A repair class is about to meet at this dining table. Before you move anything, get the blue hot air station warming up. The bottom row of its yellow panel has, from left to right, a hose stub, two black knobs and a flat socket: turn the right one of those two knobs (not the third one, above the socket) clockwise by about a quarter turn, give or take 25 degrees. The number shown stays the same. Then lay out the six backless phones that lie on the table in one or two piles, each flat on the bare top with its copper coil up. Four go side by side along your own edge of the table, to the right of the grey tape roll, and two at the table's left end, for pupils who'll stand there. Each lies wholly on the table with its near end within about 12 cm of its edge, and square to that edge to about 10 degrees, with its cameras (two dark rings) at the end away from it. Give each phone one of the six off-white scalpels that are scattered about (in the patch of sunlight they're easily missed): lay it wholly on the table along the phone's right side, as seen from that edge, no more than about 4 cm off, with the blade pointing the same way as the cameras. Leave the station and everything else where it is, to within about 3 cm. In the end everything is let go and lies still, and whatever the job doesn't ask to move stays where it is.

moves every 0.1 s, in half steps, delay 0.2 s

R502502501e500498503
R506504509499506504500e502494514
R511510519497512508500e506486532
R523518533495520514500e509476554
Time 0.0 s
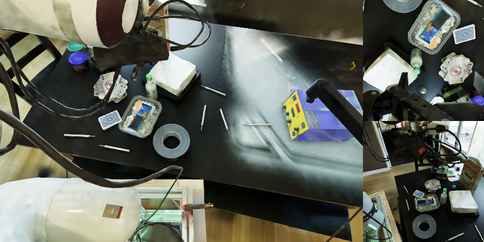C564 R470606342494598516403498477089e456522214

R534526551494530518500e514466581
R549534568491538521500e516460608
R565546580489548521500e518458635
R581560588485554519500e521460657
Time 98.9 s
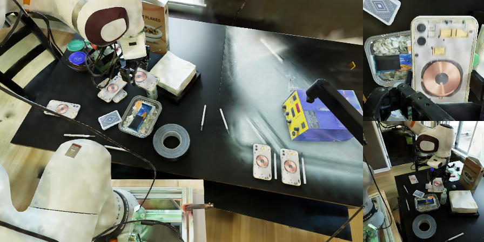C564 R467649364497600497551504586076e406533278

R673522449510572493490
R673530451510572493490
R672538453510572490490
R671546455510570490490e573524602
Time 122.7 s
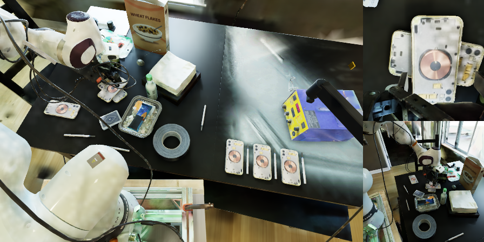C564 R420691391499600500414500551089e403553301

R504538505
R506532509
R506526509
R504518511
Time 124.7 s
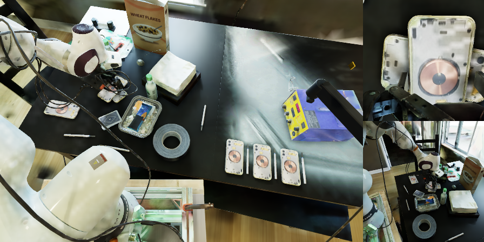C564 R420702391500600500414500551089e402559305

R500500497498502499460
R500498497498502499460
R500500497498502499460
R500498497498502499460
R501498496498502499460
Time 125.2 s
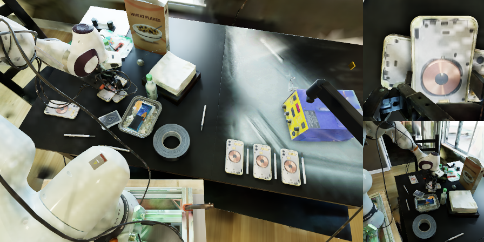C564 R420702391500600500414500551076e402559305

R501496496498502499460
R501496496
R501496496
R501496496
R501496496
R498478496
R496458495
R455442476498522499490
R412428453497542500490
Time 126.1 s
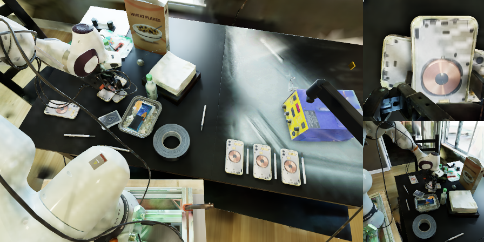C564 R420701391500600501414500551076e402559304

R364436441497574500490
R341448438497592500490
R379466450497576498490
R384482474497582498490
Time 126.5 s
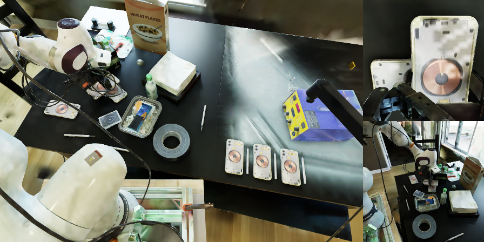C564 R408695388499600501429499570076e397556297

R433490492497560498490
R419496516497574498490
R440498522498556499490
R420508539500570497490
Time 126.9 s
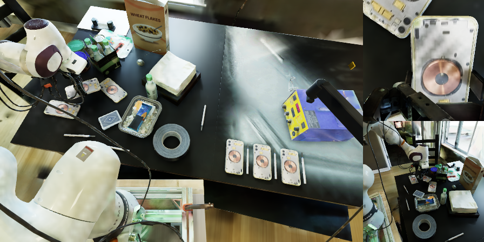C564 R389692382499600500460499592076e391556288

R401516550500582497490
R411526547500576497490
R430532542500562497490
R461542528499538494490
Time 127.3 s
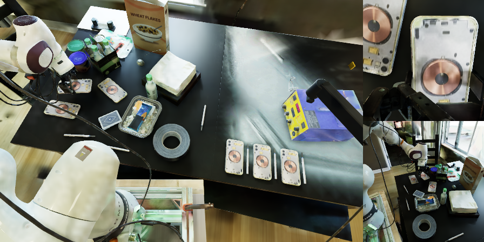C564 R376693387498600500501500600076e387563288

R483544519498520496490
R491540516500510497490
R492534514
R490524513
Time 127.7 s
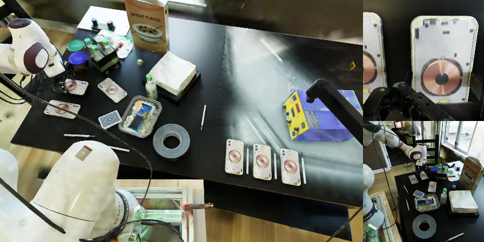C564 R372698389500600500515499599076e385570289

R487518513
R486510512
R486504512
R487502510
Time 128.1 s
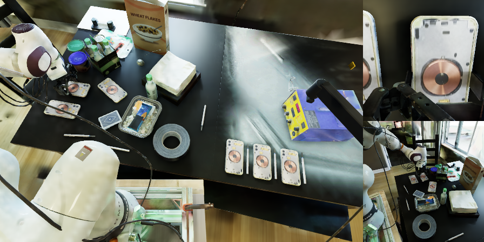C564 R373702389502600501516499599076e384573289

R487500510
R490500507
R492502504
R496502499
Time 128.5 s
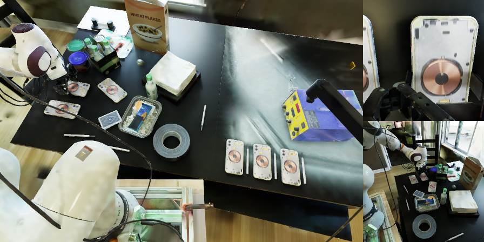C564 R372702390501600501517499599076e384574290

R497502498
hold
hold
hold
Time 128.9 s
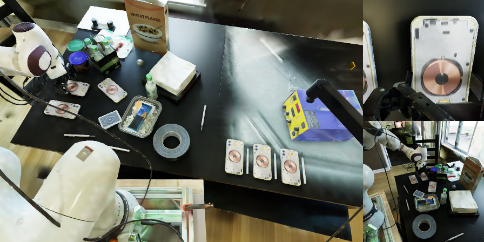C564 R371703391500600500517500598076e384575290

hold
R501498498500500500514
R501498498500500500513
R501498498500500500513
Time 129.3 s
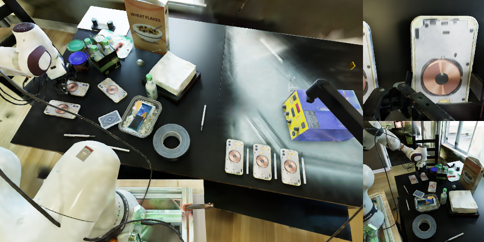C564 R371703391500600500517500598076e384575290

R501498498500500500507
hold
hold
hold
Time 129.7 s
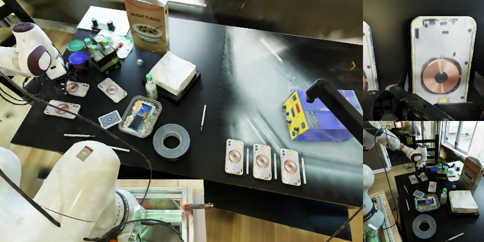C564 R371703391500600500517500598089e384574290

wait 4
R501480498
R501462498
R520438470
R536420440
R565428396497498500492
R584442360496496499492
R599460339497496500488
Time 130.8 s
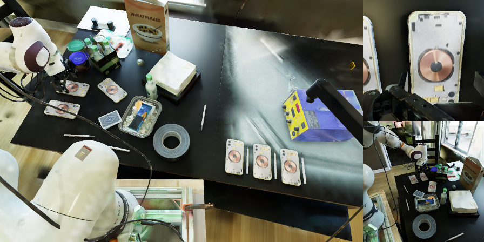C564 R375695389500600501519499598087e384568286

R606472332499496502494
R607480330502496501490
R608480333502496501494
R607480338502496501490
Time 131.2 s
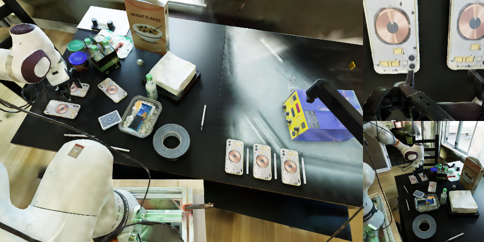C564 R388691369501600499520501598073e386555276

R604478341502496504494
R602480344502496504494
R601480345502496504500
R599482351502494504500
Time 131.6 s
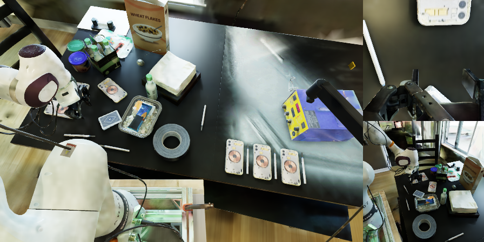C564 R402691350502600499520500598063e390545268

R596482355502494504500
R584486370502494504500
R572490386502494504500
R549494419503494502500
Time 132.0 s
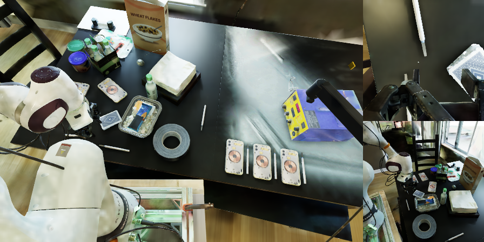C564 R419691326502600499521501598060e398535263

R533498447503494502500
R517496475504494501500
R510494493506494499500
R509492502504494498500
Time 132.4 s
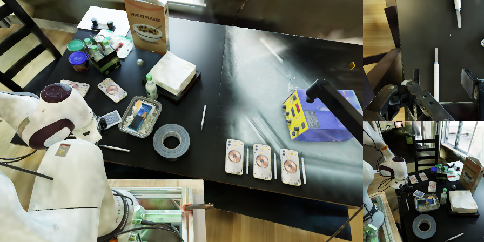C564 R424692316499600498521502598060e402531262

R509490504504494498500
R509490504504494498500
R509490504504494498500
R506492502
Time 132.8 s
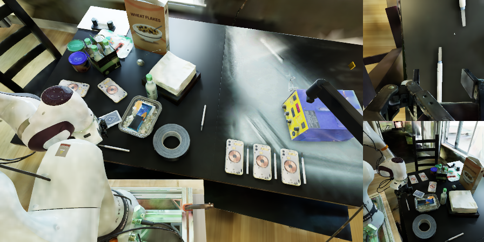C564 R424692315500600498520502598060e403531262

R504494501
hold
hold
hold
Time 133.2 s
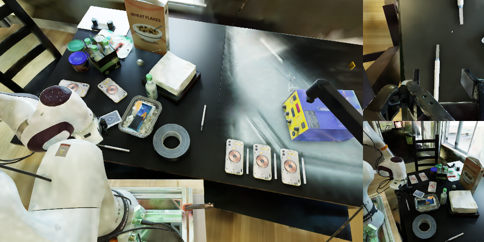C564 R425691315500600500518500598060e404530262

hold
hold
hold
hold
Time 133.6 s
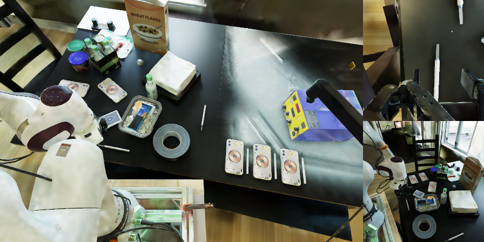C564 R425691315500600500518500598060e405529263

hold
R507514500501500498472
R513528500501500498472
R513538503501502498475
R512544507501502498485
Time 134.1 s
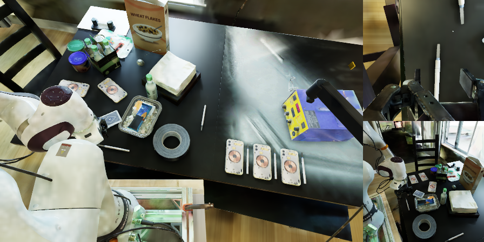C564 R425691315499600500518501598047e404530263

R509544512501502498494
R505542514
R503540512
R500534513
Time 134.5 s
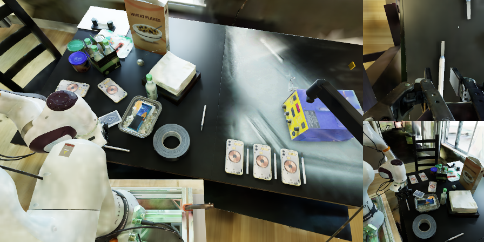C564 R427695314499600499518501598032e401533265

R500534513
R500534513
R500532513
R501528511
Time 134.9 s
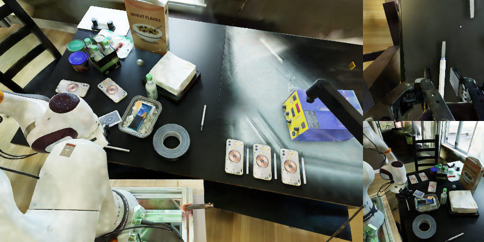C564 R427698314500600499518501598032e397537265

R501522511
R500518510
R497516510
R497516510
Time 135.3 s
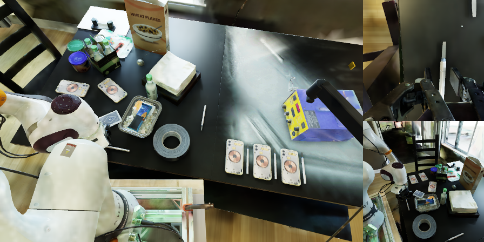C564 R428699314501600499518501598032e395539266

R498514509
R502510507
R502506504
hold
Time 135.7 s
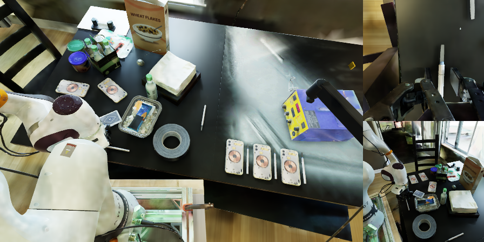C564 R427701315500600500519500598032e393541266

hold
R500500500
hold
hold
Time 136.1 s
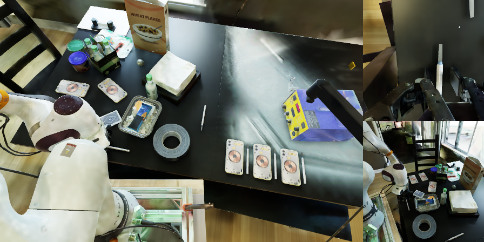C564 R428702316500600500519500598032e391542266

hold
R500500500500500500468
R500500500500500500468
R500500500500500500472
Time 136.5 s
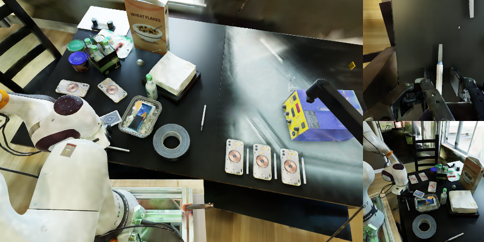C564 R428702316500600500518500598029e392542266

R501502498498500499481
R501496498498500499491
R501496498498500499493
R500496497498500499493
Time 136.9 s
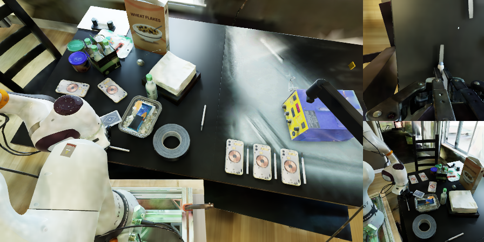C564 R427702316500600500519500598008e392542266

R500496497498500499493
R500496497
R500496497
R500496497
R500496497
R497478498
R491462498
R456436504
R421412508
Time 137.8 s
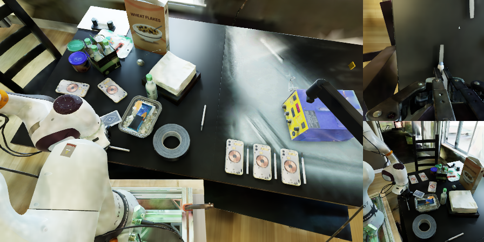C564 R428701316501600499518500598008e392541265

R385410515502478507493
R363416514503454510493
R374434517501426508493
R389448526500408507493
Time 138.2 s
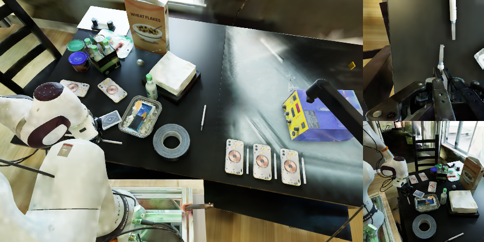C564 R418693321504600499511500599007e398535263

R408462538501396506493
R421468548501388506493
R431474550499386504493
R437478553496384505493
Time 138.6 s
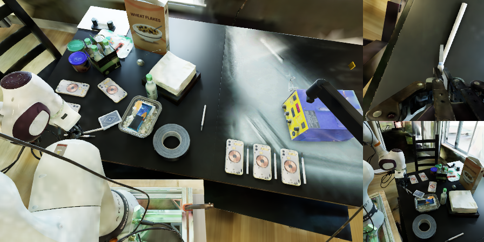C564 R401687325502600501466500594007e404529260

R445482556495384504493
R448486558495382504493
R451490561495382504493
R454494560496382502493
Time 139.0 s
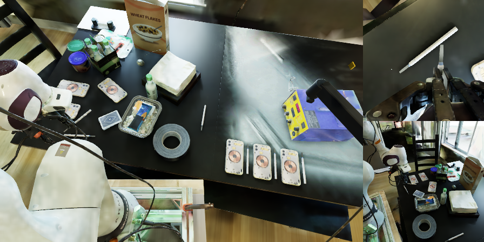C564 R392684334502600501419500559007e405529263

R457498563497382500493
R460502565497380500493
R463506568497380500493e496522558
R464508570497380500493
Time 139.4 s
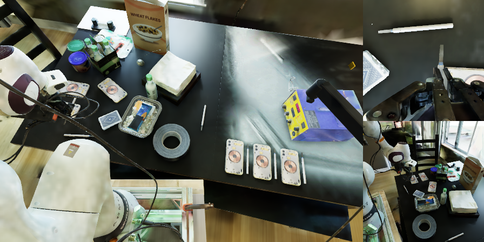C564 R386682345500600501400500496007e406531270

R464512576498382499493
R465516579498382499493
R463524585498382499493
R462532589498380499493
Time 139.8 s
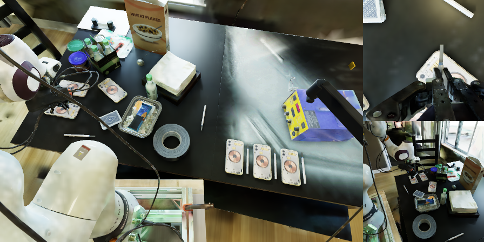C564 R382682354500600501416500446008e406533278

R465548592497388498493
R467560593497396498493
R474562571497428500493
R478560551497458500493
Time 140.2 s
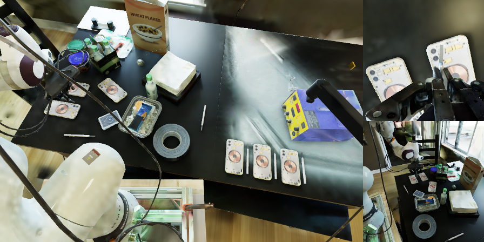C564 R379686367500600501459501409008e405539287

R481552525497478500493
R480544510497488500493
R478534503499492502493
R480526500499494502493
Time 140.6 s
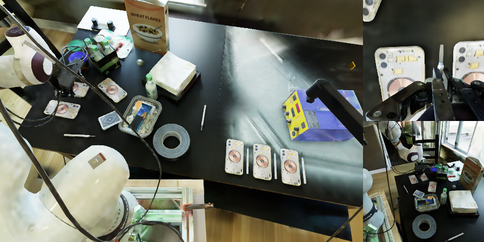C564 R379694375501600500479500402008e403547295

R482518501
R483512502
R483506502
R483502502
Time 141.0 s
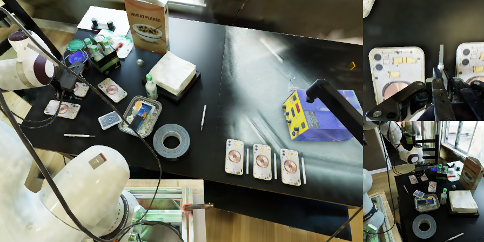C564 R378698375502600499481499402008e402550297

R483500502
R484500501
R487502500
R490502500
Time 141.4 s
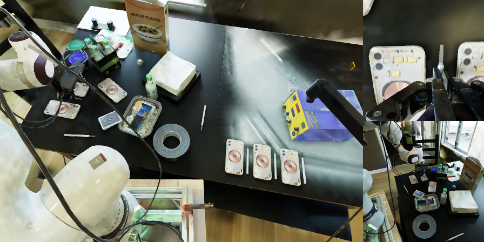C564 R377699375502600499482499402008e402551297

R494502501
hold
hold
hold
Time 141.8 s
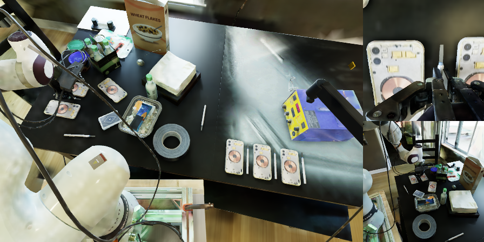C564 R376699375500600499483499402008e401551297

hold
R502504501
R503510500
R503512500
R503512500
R502508501500500500514
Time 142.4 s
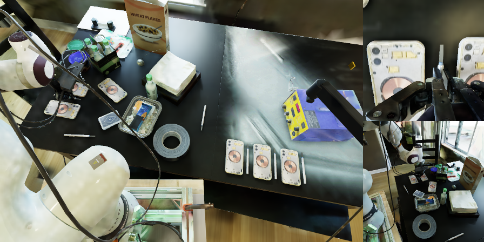C564 R376699375500600499482499402008e401552298

R499504502502500501513
R499502502502500501513
hold
hold
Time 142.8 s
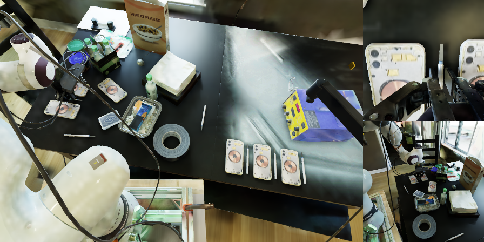C564 R376701375500600499482500402019e401552298

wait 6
R501482498
R501464498
R512444471500500500509
R523426444498500499509
R541426398498496499520
R553434362500494497513
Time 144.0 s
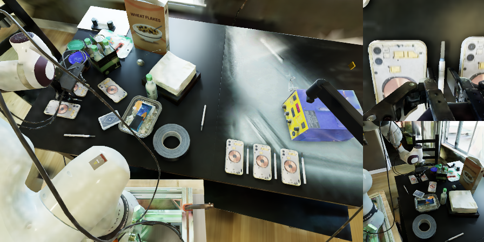C564 R376699375499600500482500402027e402551297

R561448338500490497524
R567458327500486497515
R569464328498486499517
R568468333499484502509
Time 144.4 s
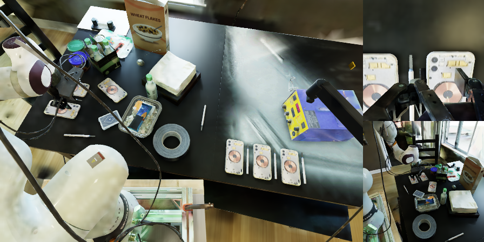C564 R381693361500600500485500401047e406541290

R559472351499486502500
R551478368499486502500
R536482404499488502500
R523488434500492503500
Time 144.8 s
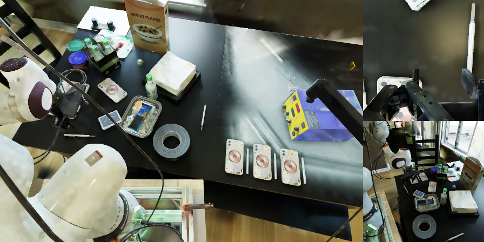C564 R390693339501600500492500400061e410533283

R514488463
R509488479
R506486489
R505486494
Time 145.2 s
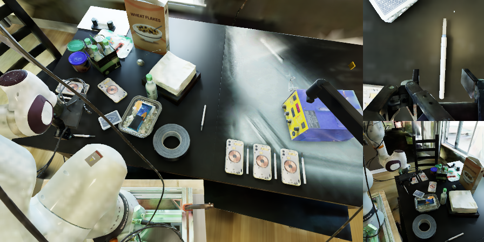C564 R393693330501600500497500400061e413530281

R503486492
R503486492
R502486491
R502488491
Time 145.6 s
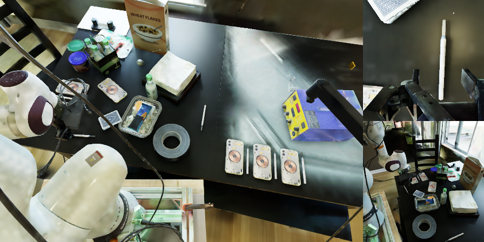C564 R393692330501600500497501400061e413529280

R502492494
R501496496
hold
hold
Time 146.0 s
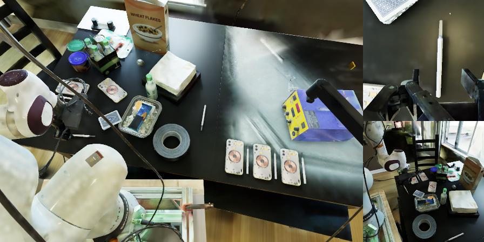C564 R394691329500600501497501400061e415528280

R500504500
R500504500
R500504500
R500504500
R500504500
R499504502
R499504502
R500504503
R499504504
R497518500
R494532498
R494542498
R496546505
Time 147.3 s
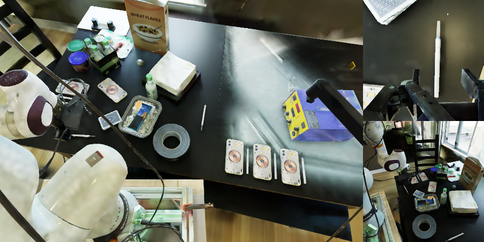C564 R394691328500600500497500400061e415528280

R497544510504498498500
R497538513
R496532512
R496524512
